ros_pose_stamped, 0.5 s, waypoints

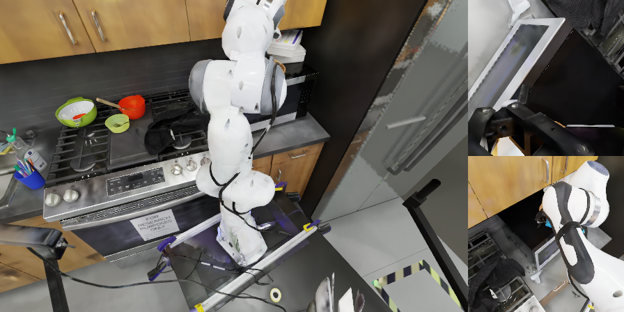R 315 443 577, -21 33 -92, -43 81 39, 89. Camera -222 -354 1039, 36 57 -74, 85 -53 0
pose: {position: {x: 0.3151, y: 0.4433, z: 0.5767}, orientation: {x: 0.241, y: -0.950, z: -0.188, w: 0.062}}
gripper: {position: 0.0888}

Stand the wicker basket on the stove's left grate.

pose: {position: {x: 0.4676, y: 0.3120, z: 0.6545}, orientation: {x: 0.071, y: -0.974, z: -0.215, w: 0.019}}
